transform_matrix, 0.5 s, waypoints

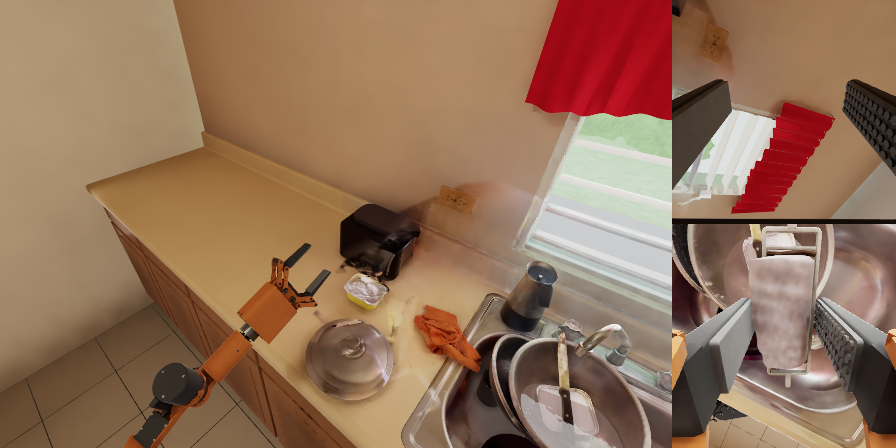R 267 -584 251, 28 9 -95, -28 -94 -18, 40. L 562 36 300, 72 -63 29, 8 49 87, 71. Base. Camera 49 -1 761, 81 0 -59, 0 -100 0
right matrix: 0.916 -0.283 0.285 0.267 -0.320 -0.943 0.093 -0.584 0.242 -0.176 -0.954 0.251; gripper: 0.040
left matrix: 0.691 0.076 0.719 0.562 0.601 0.492 -0.630 0.036 -0.402 0.867 0.294 0.300; gripper: 0.071
base: 0.000 0.000 0.000

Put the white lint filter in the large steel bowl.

right matrix: 0.916 -0.282 0.287 0.267 -0.320 -0.943 0.094 -0.584 0.244 -0.178 -0.953 0.251; gripper: 0.035
left matrix: 0.690 0.076 0.720 0.561 0.601 0.494 -0.628 0.036 -0.403 0.866 0.295 0.300; gripper: 0.073
base: 0.006 0.007 0.024
